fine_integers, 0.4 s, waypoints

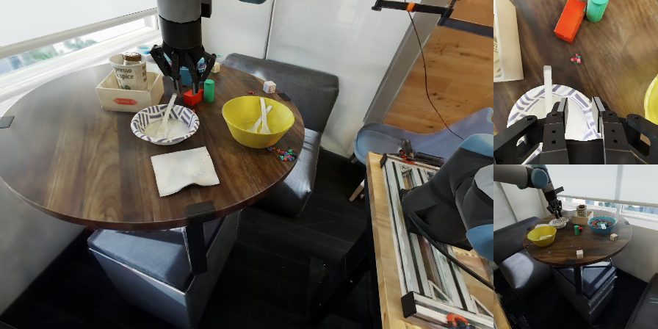R 657 43 109, 9 -20 -98, -96 -28 -3, 27. Camera 379 510 357, 17 -73 -67, -94 -32 11
65728,4255,10873,24085,-18162,2942,2732

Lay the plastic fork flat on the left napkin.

69743,8586,7673,23484,-18630,2581,2747
